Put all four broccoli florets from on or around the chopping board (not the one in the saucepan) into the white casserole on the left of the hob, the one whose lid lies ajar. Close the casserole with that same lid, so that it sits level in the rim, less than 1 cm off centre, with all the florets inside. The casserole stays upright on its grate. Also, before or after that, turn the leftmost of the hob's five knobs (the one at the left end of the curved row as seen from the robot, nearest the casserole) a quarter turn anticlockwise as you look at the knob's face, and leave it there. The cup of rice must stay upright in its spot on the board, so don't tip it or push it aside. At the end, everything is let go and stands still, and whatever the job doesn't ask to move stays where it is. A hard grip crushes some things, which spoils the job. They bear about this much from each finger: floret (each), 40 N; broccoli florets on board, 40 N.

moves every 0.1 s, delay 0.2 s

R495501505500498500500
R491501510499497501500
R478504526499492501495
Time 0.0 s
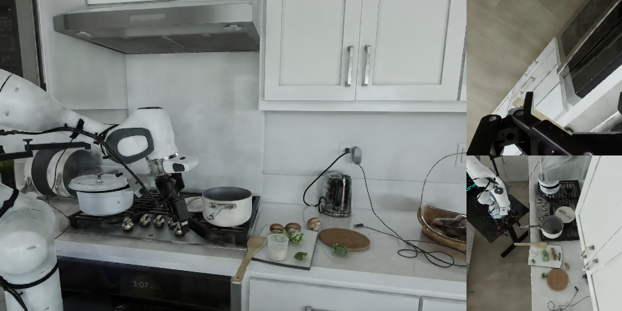C510 R465590451519598506455503589087e349502390

R466505539498488502495
R451507555497483503490
R442508564497481504494
R437509569497479504490
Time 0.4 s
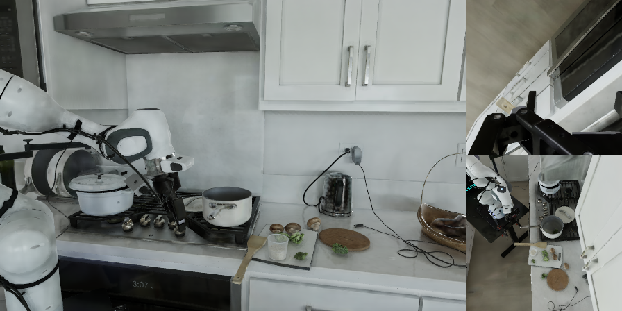C510 R460591459518598507448504585081e350502389

R436510570496479505494
R436511571496479505488
R438510573495479505493
R440509575495479506489
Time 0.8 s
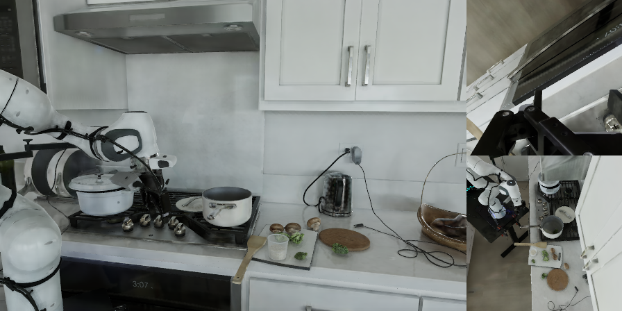C510 R441594479513599507429505571070e354501387

R441509578495479506494
R441510580496479506490
R440510582496478506494
R443511580496479506491
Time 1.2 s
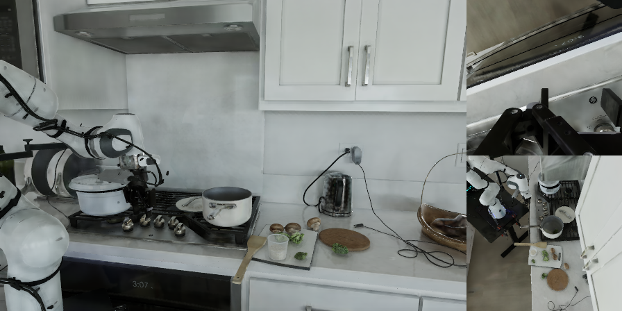C510 R419597501508600504413505549055e364496395

R445511578496480506495
R454509569497483506492
R463508560498485505500
R476505545498489504500
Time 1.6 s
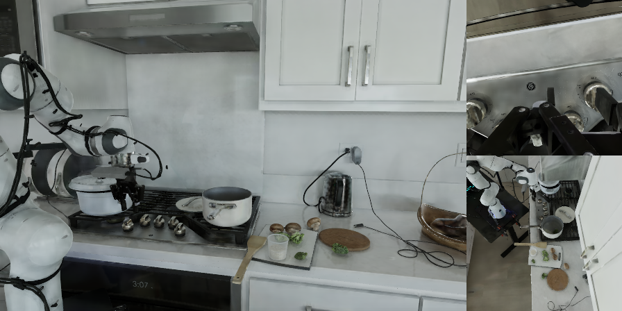C510 R403600519504600502405503532046e373493407

R485503533499491502500
R494500521499494501500
R499498513499496500500
R501497507500497499500
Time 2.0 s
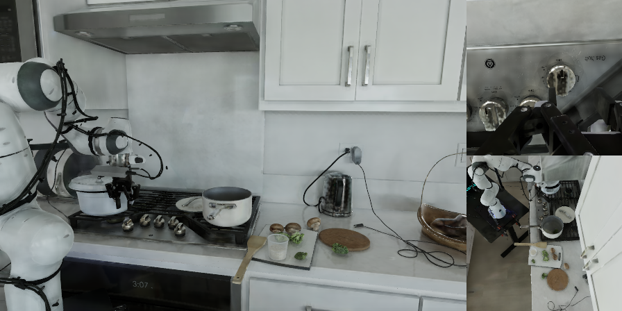C510 R394602530499600500403499523043e379492419

R502496505500497499500
R502496503500497499500
R502496503
R501496502
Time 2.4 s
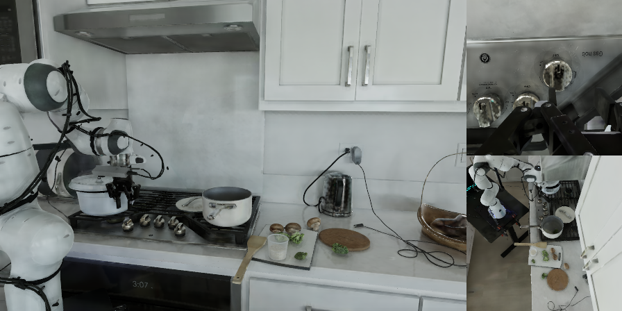C510 R394603532499600500402499522043e380492421

R501498501
hold
hold
hold
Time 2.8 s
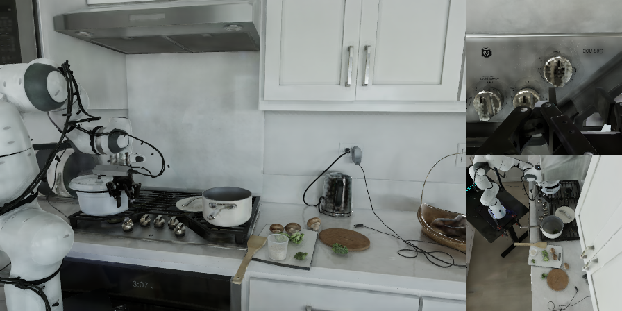C510 R394601533500600501402500520043e380492421

hold
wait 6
R501505499
R503511498
R505522496
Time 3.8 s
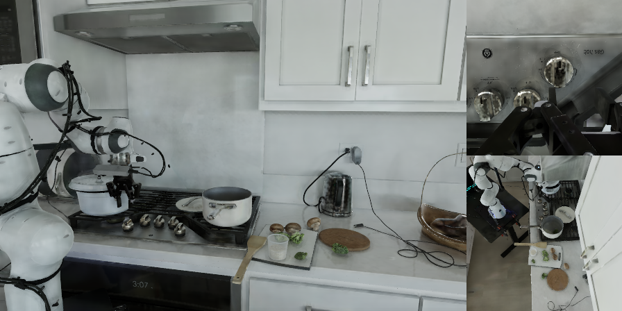C510 R394602533500600500402500519043e380492422

R507532495
R507537496
R505538498
R503532499
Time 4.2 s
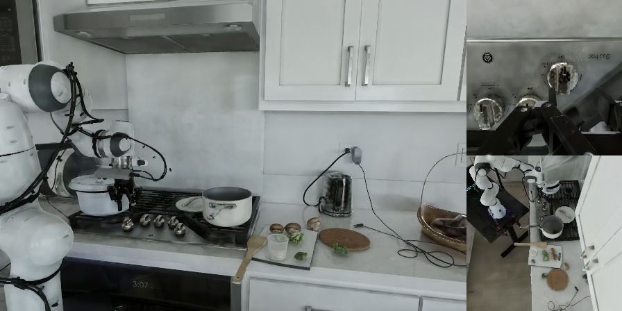C510 R396606532499600498402500519043e381492424

R501526500
R501516501
R500509501
R500505501503501499500
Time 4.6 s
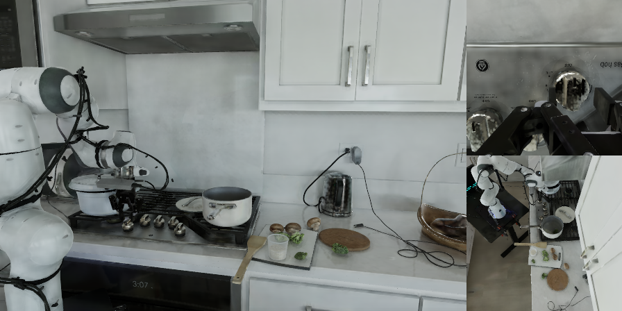C510 R396615531499600498402499519043e384493427

R500503501503501498500
R501503500503501498460
R501503500503501499460
R501503499502501499461
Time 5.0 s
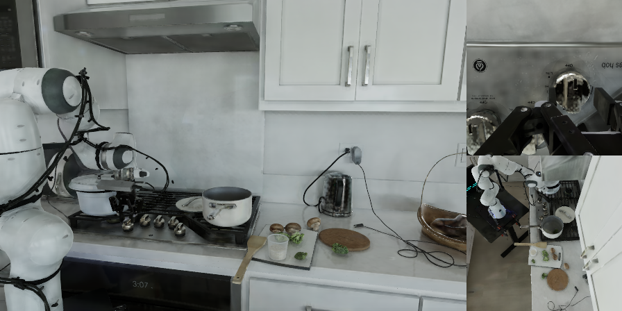C510 R396616532499600498402499518040e384493428

R500501498501502499470
R500499498501501499479
R499499498500501500485
R499499498500501500485
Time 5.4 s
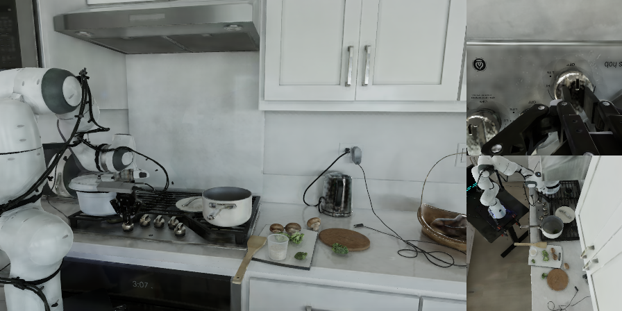C510 R397617532500600500402500518015e384493428

R499499498500501500485
R499499498
R499499498
R499499498
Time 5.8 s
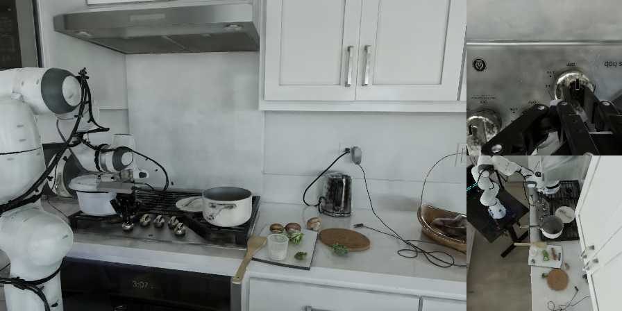C510 R397617532500600500402500519015e384493428

R499499498
R499499498500492500490
R499499498500484500490
R499499498499469500490
R499499498499456500490
R499499498499444500490
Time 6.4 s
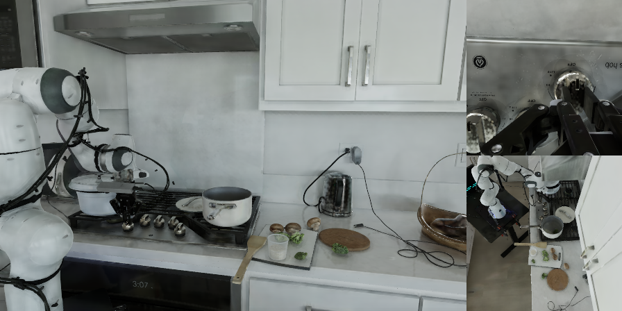C510 R397617532500600501400500508015e384493428

R499499498499437500490
R500499498499432500490
R500499498499430501490
R500499498499433501490
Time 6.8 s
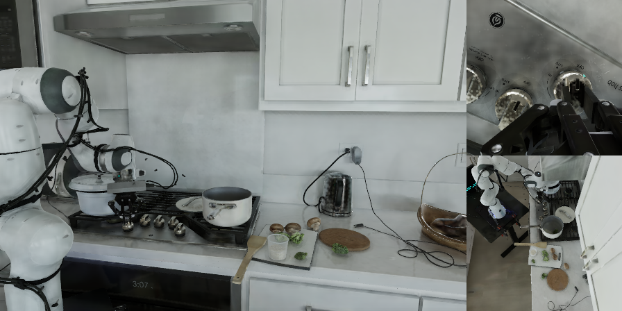C510 R397617532501600501408501461016e384493428

R500499498498437501490
R500499499498447501490
R501499499498456501490
R501499499498468501490
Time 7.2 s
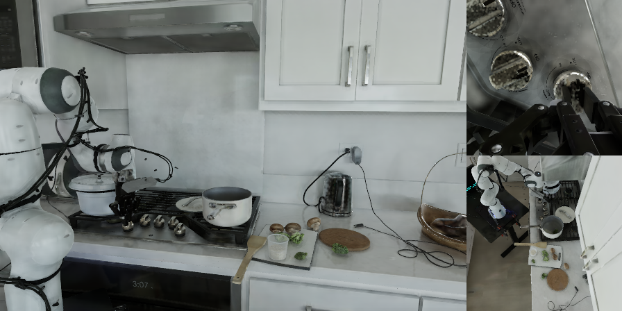C510 R396617532501600501455502411016e384493428

R501499499498478501490
R501499499498486502490
R501499499498491502490
R501499499498493502490
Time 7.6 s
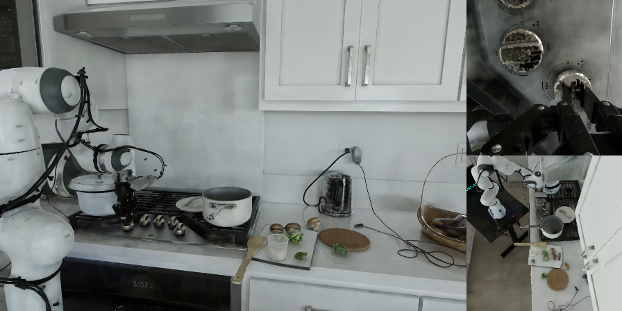C510 R396617532501600502476502403016e384493427

R501499499498495502490
R501499499498495502490
R501499499498496502490
R501499499498498502490
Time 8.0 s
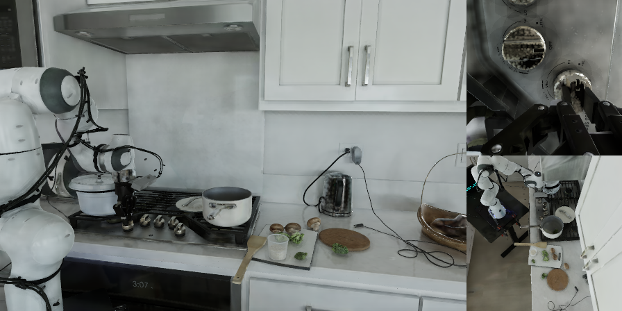C510 R396617532501600502481502402016e384493427

hold
hold
hold
hold
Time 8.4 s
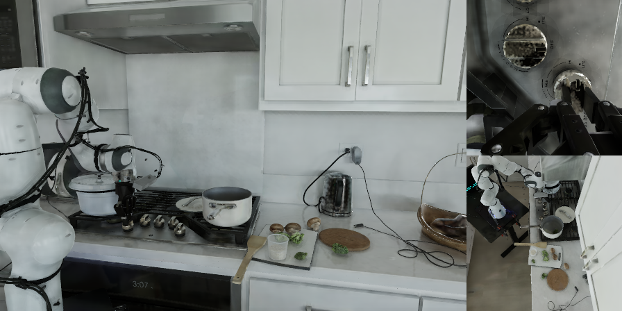C510 R396617532500600501483501401016e384493428

hold
hold
hold
R501499499500500499516
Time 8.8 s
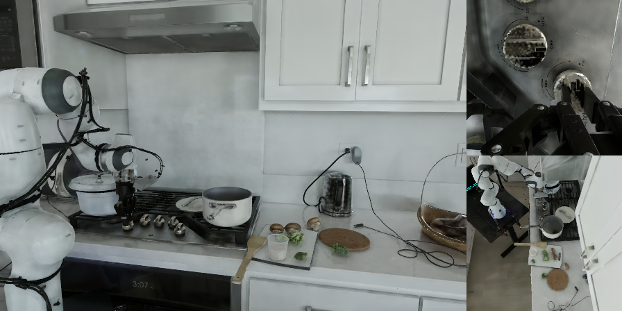C510 R396617532499600500483500401016e384493428

R501499499500500499516
R501499499500500499516
R501499503502500499509
R499500506
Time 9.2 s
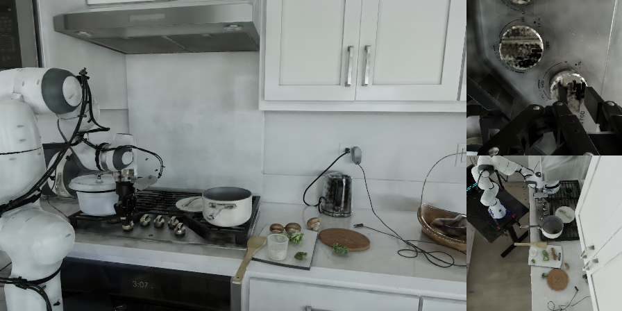C510 R397617530499600498483498402032e384493428

R498502506
R498503506
R498503505
R498503504
